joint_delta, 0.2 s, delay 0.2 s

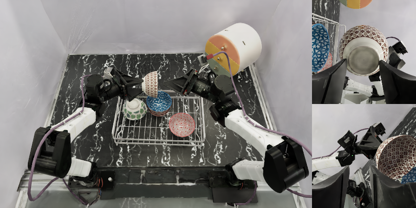R joints 26 71 45 36 -34 56, 287 -27 333, 48 87 14, 62 -22 -76, 36. L joints -13 79 41 27 42 -89, 336 90 248, 58 -81 -12, 14 -5 99, 55. Camera -194 8 960, 52 2 -85, 0 -100 -2

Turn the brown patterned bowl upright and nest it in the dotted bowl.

R500500500500500500501 L495488510558522488486
